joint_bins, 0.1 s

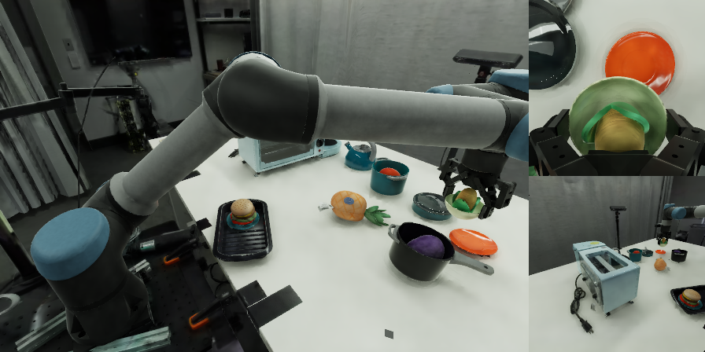R joints -210 -37 45 -98 -90 -18, 786 -291 115, 0 0 -100, -19 -98 0, 79. Camera 121 -479 512, 44 75 -50, 85 -53 -5

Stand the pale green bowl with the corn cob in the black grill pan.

129 119 140 125 128 144 118
